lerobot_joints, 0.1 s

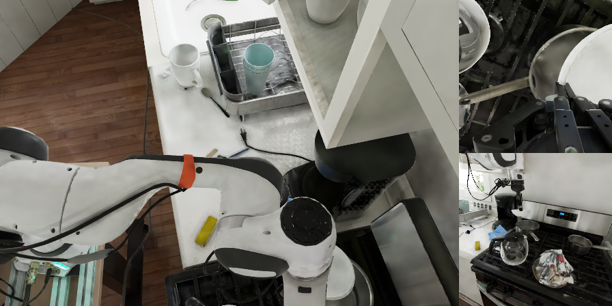R joints -58 14 46 -93 -15 113 46, 634 -208 272, 15 -9 -99, 80 59 7, 4. Camera 473 -337 1136, 3 45 -89, 100 -6 0
{"j1.pos": -57.7, "j2.pos": 14.3, "j3.pos": 45.7, "j4.pos": -93.2, "j5.pos": -14.6, "j6.pos": 112.9, "j7.pos": 45.6, "grip.pos": 4}

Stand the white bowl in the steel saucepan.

{"j1.pos": -51.9, "j2.pos": 24.5, "j3.pos": 43.4, "j4.pos": -79.5, "j5.pos": -20.7, "j6.pos": 105.3, "j7.pos": 49.6, "grip.pos": 0}
